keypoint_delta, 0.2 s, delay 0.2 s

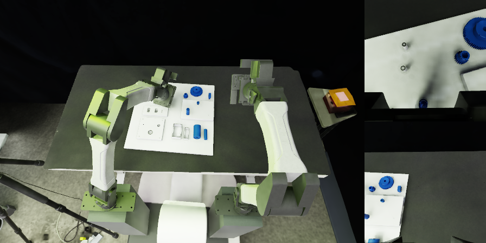R 223 661 499, 3 69 72, 100 -1 -4, 73. L -87 857 616, 19 83 52, 93 0 -36, 31. Camera 878, -1 85 52, 100 1 0

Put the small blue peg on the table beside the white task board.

R500500500 L501499509497498503505498499
